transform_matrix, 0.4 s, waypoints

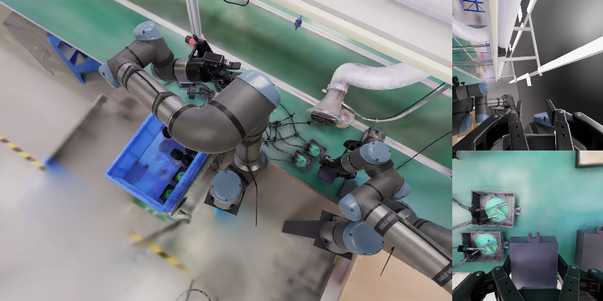R 245 -141 247, -1 6 -100, -21 -98 -6, 73. L 295 326 675, 3 -93 37, -9 36 93, 44. Camera -112 215 1239, 28 11 -96, 35 -94 0
right matrix: 0.977 -0.212 -0.006 0.245 -0.211 -0.975 0.063 -0.141 -0.019 -0.061 -0.998 0.247; gripper: 0.073
left matrix: 0.996 -0.087 0.034 0.295 0.063 0.364 -0.929 0.326 0.068 0.927 0.368 0.675; gripper: 0.044

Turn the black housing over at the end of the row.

right matrix: 0.977 -0.213 0.001 0.237 -0.213 -0.977 -0.002 -0.169 0.001 0.002 -1.000 0.229; gripper: 0.033
